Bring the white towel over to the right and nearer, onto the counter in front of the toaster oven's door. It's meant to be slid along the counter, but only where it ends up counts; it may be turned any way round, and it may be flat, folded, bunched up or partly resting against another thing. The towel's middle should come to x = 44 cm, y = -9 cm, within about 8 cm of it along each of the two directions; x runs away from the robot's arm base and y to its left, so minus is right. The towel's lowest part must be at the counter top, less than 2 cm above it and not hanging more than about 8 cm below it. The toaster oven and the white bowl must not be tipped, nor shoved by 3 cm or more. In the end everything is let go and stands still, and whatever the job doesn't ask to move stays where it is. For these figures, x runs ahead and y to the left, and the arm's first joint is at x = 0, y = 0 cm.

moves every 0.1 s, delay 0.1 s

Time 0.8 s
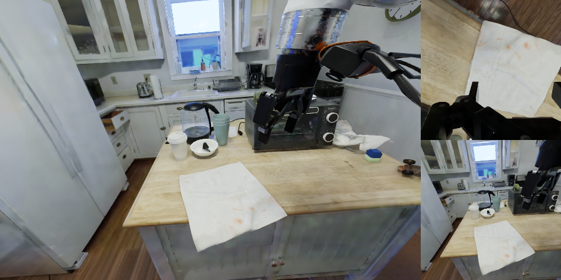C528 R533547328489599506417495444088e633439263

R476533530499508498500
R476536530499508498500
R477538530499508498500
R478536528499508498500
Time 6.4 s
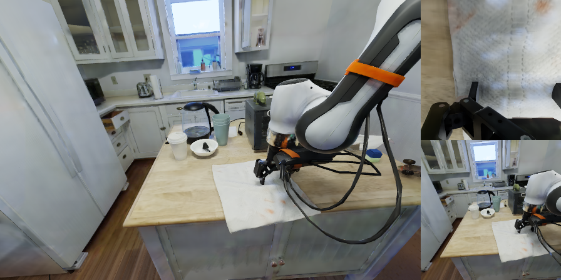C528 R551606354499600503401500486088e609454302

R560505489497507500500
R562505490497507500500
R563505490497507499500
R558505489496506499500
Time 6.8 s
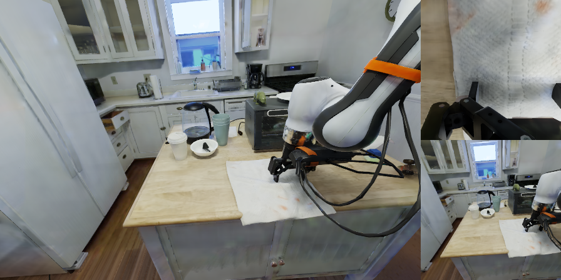C528 R564606356499600503400499495088e614451301

R559505491496504500500
R560505493497502500500
R557505493497501500500
R559505494497500500500
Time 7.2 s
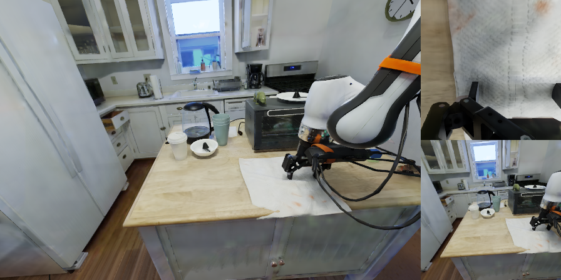C528 R577605357500600503400500500088e618449300

R559505494497499500500
R555505494497499500500
R556505494497499500500
R555505494497499500500
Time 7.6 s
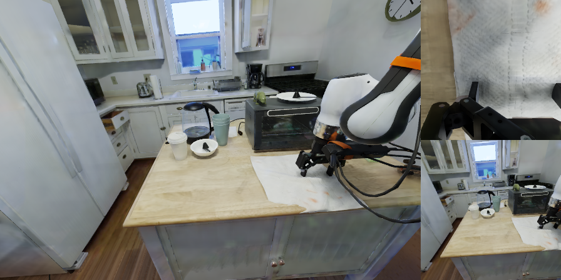C528 R591605360500600503400500500088e623448300

R550505493497500500500
R544505492497500500500
R531503489497499500500
R521501487497499501500
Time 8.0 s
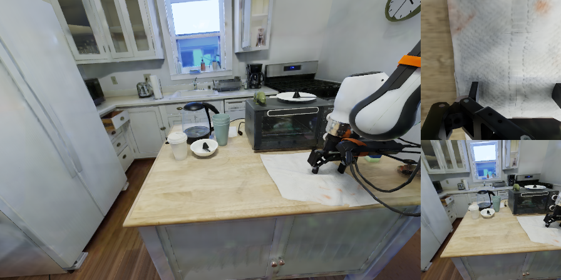C528 R602605363500600503400500500088e626447300

R514489486497499501500
R511477486497499501500
R509456486
R507436487
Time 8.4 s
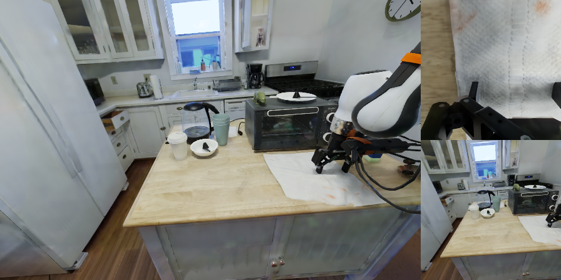C528 R605604362500600502400500500088e628446297

R506424487
R505420486
R504441485
R503464484
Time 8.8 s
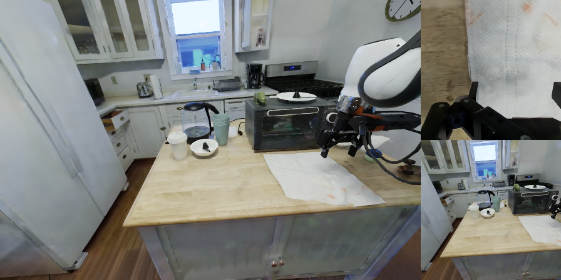C528 R606585363501600502400501501088e633441282

R503485484498499501500
R503497483497499501500
R503501485496499501500
R502500486497499501500
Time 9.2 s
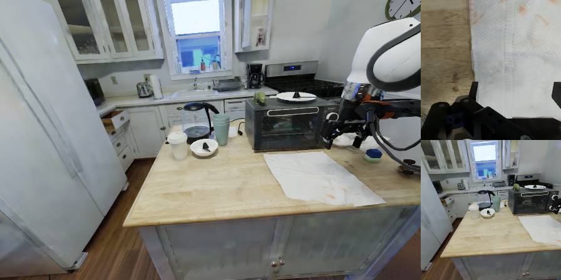C528 R606579362501600502400501501088e635439274

R502499490
R502497493
R502497496
R501498499
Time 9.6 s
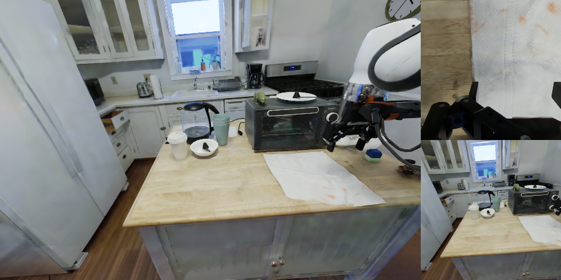C528 R606579359500600500400500500088e635439273

hold
hold
hold
hold
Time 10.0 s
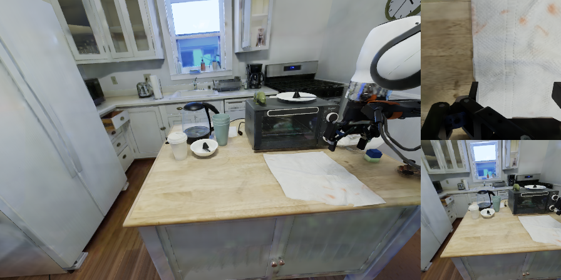C528 R607579359500600500400500500088e636439272

hold
hold
hold
hold
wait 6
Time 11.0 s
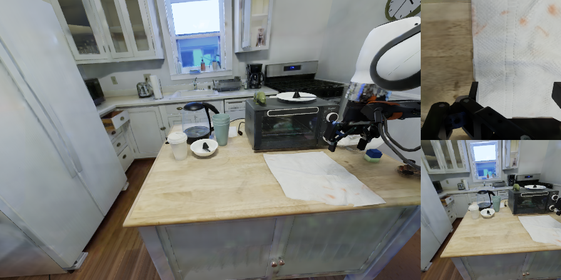C528 R607579359500600500400500500088e636439272

done
